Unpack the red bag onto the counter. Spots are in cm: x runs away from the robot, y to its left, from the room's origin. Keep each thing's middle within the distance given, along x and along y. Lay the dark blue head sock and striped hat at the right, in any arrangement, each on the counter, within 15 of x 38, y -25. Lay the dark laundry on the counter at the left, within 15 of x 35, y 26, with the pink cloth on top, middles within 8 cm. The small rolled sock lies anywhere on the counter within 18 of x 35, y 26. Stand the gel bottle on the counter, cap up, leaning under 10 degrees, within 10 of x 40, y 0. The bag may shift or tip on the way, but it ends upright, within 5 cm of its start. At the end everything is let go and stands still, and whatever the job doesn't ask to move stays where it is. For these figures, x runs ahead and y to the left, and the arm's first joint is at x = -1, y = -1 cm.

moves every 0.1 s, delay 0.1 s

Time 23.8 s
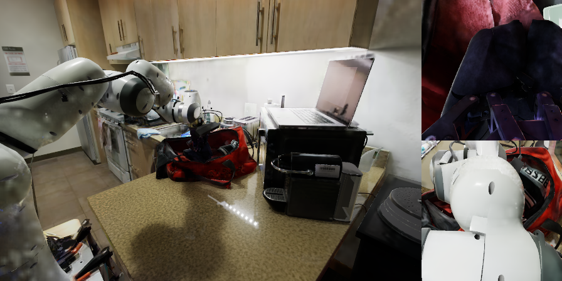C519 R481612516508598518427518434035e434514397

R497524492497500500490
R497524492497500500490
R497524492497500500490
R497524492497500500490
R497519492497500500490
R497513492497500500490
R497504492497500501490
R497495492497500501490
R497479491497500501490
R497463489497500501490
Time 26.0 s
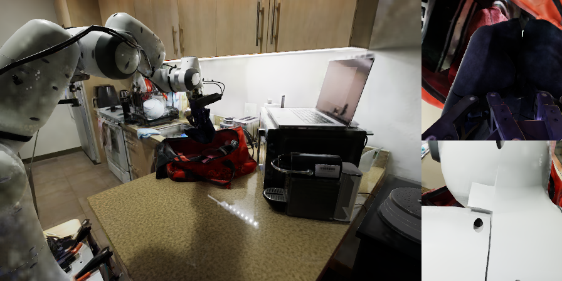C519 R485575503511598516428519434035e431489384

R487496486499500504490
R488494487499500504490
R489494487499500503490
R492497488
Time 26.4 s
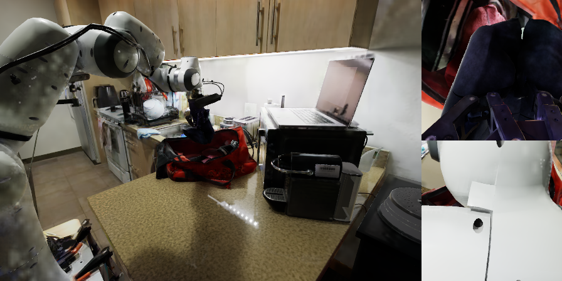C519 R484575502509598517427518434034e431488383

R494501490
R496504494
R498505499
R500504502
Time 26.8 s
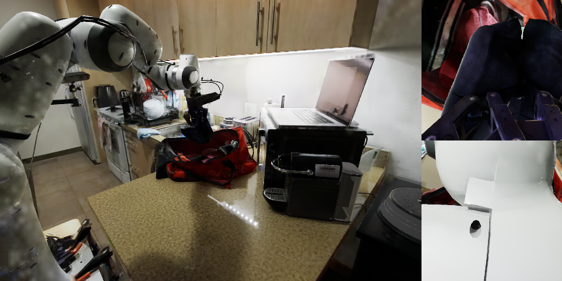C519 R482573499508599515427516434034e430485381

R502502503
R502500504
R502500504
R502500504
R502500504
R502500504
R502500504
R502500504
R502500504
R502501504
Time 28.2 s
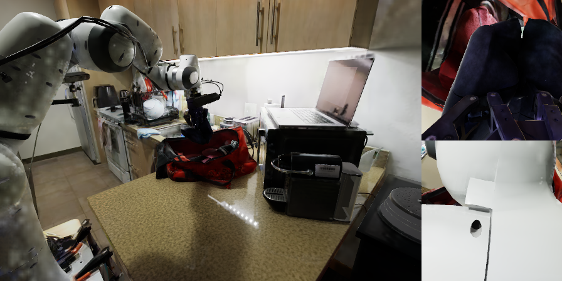C519 R482574499507599515427516434034e430485381

hold
R498500487500503501490
R496500474500507501490
R493500450499513502490
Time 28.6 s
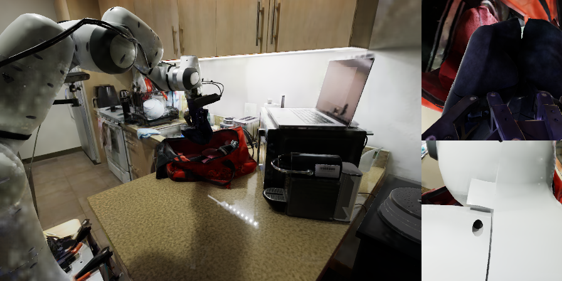C519 R482575499507599515426515434034e430485381

R490500428499519502490
R486497406499523502490
R483495391498526501490
R480495382498527501490
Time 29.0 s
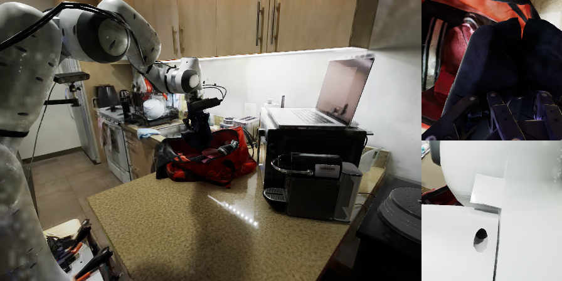C519 R482577487505599514417512446034e428478374

R479496379498528501490
R479499379498528501490
R481502380499529501490
R483505383499529501490
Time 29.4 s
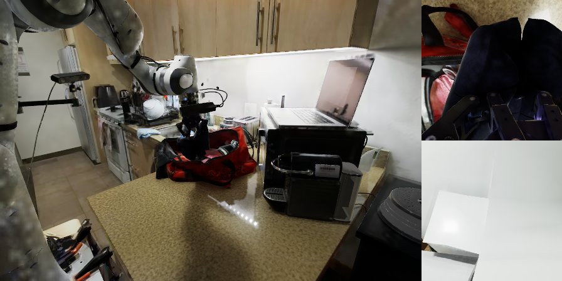C519 R479577459506599509405508468034e419466359

R485508385500529501490
R487510387500528501490
R488512389500527501490
R490515391500526501490
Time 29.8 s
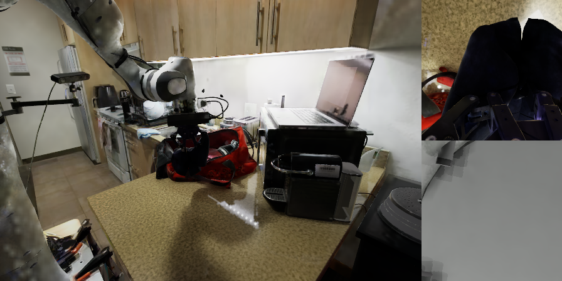C519 R478580430504600505400505494034e410459346

R491516393501526500490
R493519395501526500490
R493521397501526500490
R493522399501525500490
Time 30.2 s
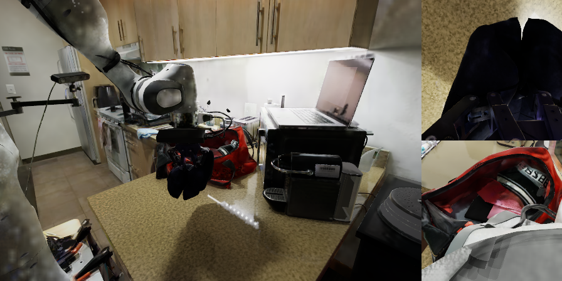C519 R480586402503600502402502517034e403457336

R494523401501525500490
R494524403500525500490
R494524404500524500490
R494525411499523500490
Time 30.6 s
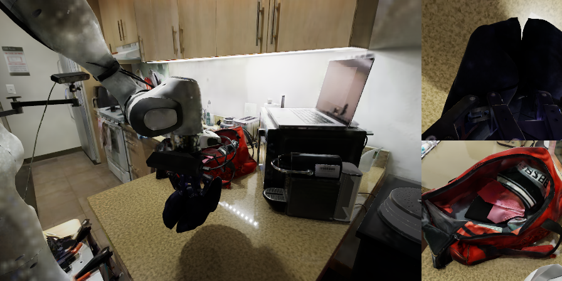C519 R483594374500600501409500540034e401456330

R493526419499522500490
R492528436499517499490
R492532450499512499490
R491539464499506499490
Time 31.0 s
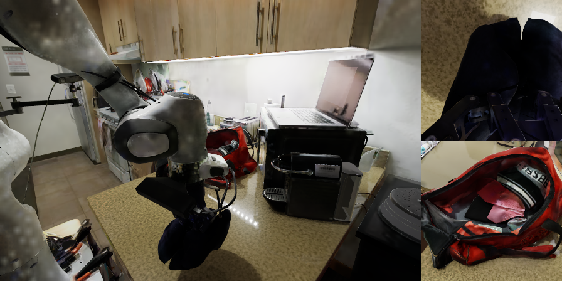C519 R486601351499600501419499558034e403456328

R491544472
R491548477
R491550481
R491543485
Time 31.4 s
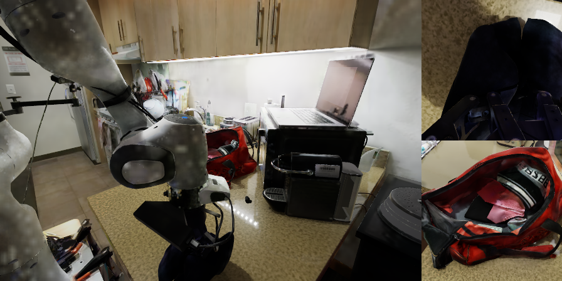C519 R486611344500600500421500561034e413458331

R491536487
R493522491499501500540
R492513495500501501540
R490509498500501501540
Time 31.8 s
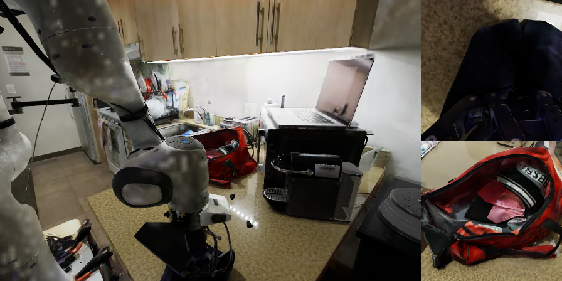C519 R487620341500600500421500561038e423461335

R489507498500501501540
R490506498500501500533
R490504498500501500519
R491503498500501500507
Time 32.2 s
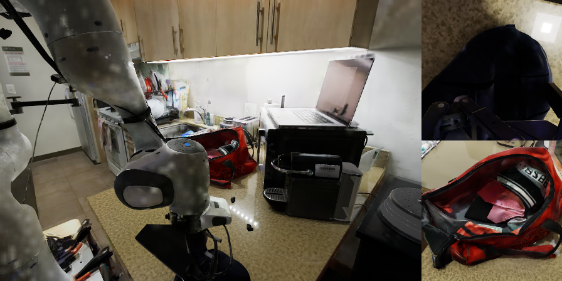C519 R486622341499600500421500561084e425462336

R491501498
R493500498
R495499499
R497498500
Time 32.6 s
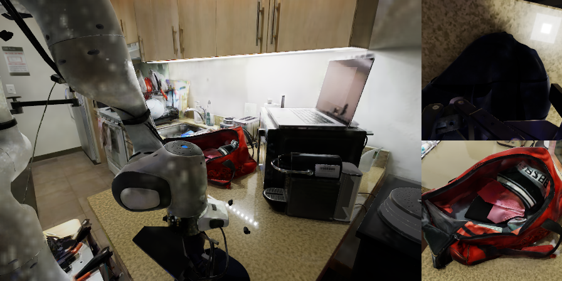C519 R485623340499600500421500561088e426462336

R499497500
R500497501
R500497501
R500497501
R500497501
R500497501
R500497501
R500497501
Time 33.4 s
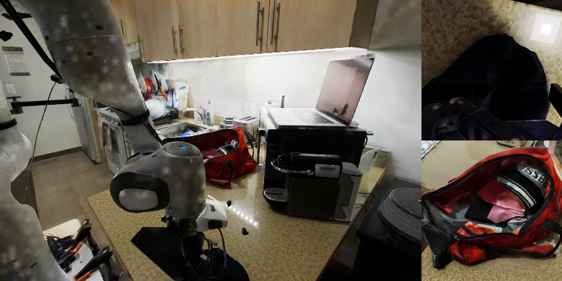C519 R484623340499600500421500561088e425462336

R500497501
R499498500
R498499500
R498499500
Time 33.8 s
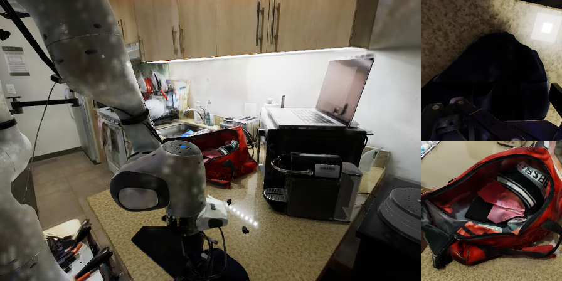C519 R485622340500600500421500562088e425462336

hold
hold
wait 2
R499487503
R498474507500501500500
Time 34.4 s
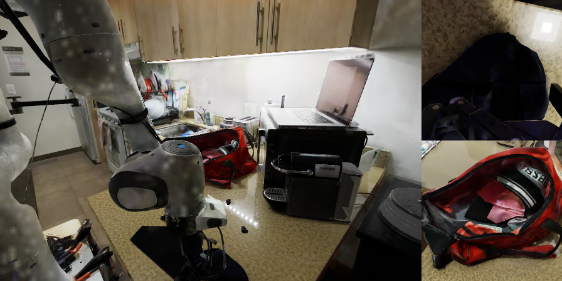C519 R484622340500600500421500562088e423461335

R497452517501502499500
R496435525501503498500
R496434547503506497500
R496441565504509495500
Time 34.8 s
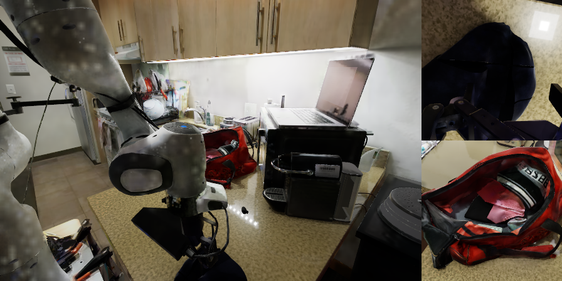C519 R485611345499600501423499564088e413458331

R498459582504510495500
R499476590504511496500
R502488594504512497500
R507493595504512497500
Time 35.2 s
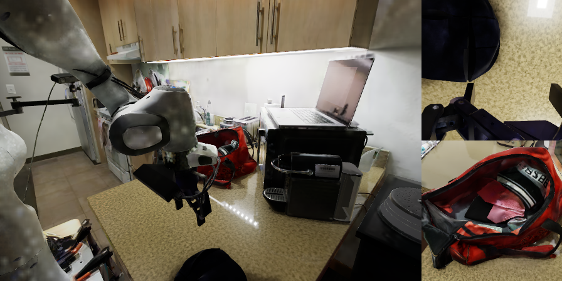C519 R483596368506600505430500571088e398456328

R514494598504512497500
R517497601504512497500
R519501603505512498500
R520504605505512498500
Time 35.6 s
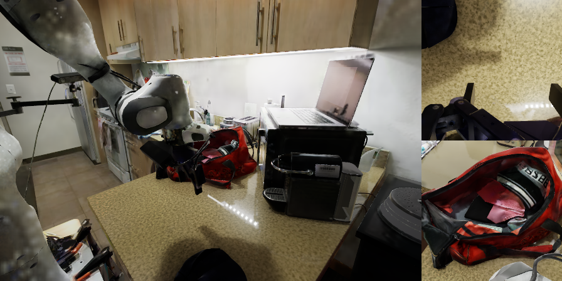C519 R482590394512599509439500579088e399456332

R520506606504512498500
R520506606504512498500
R520506608504512498500
R519507608504512498500
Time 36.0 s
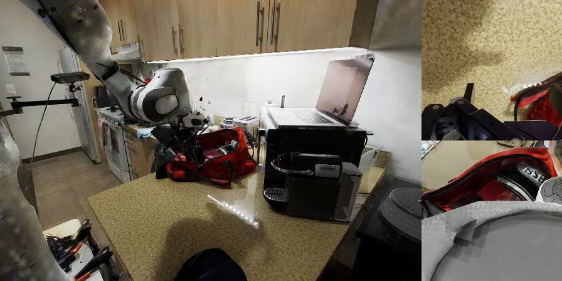C519 R484586422517598513450497586088e407458342

R518507608503511497500
R517509607503511498500
R516511607502512498500
R517513606502513497500
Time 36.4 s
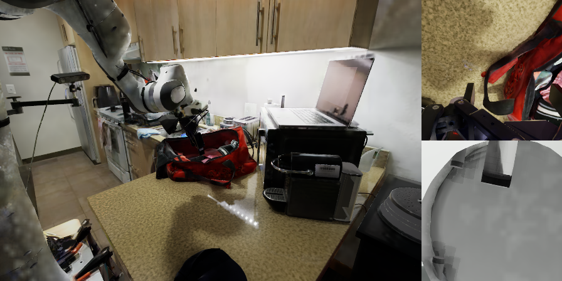C519 R485581450522596517460493591088e415462353

R517518599501511497500
R517523593500509497500
R516530588499506497500
R516533585499505497500
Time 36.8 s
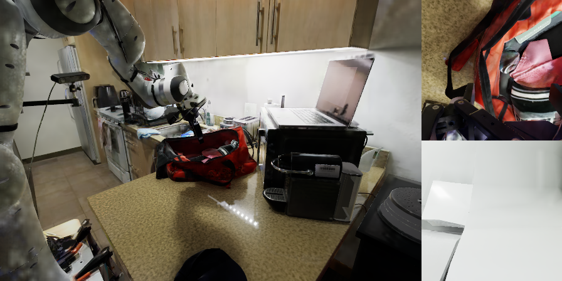C519 R485579476525595518470490595088e421470367

R515539584499505497500
R514544583499506496500
R518555570499504496500
R521565557498503496500
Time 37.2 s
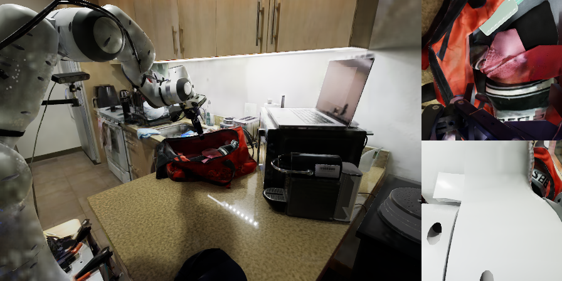C519 R485583497526595519475488596088e425482381

R522564539498502496500
R522558526497501496500
R517543517497501496500
R511531513498500496500
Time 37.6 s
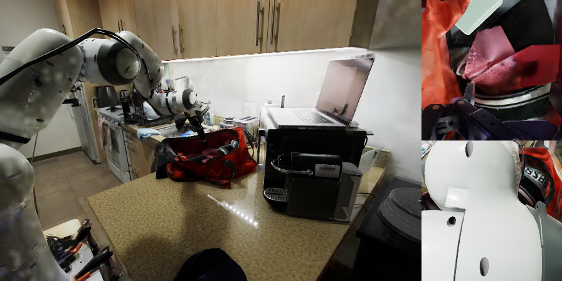C519 R489594506526595518477488597088e428494390

R507523511498500496500
R505521508497499496500
R504522507497499496500
R503524506497499497500
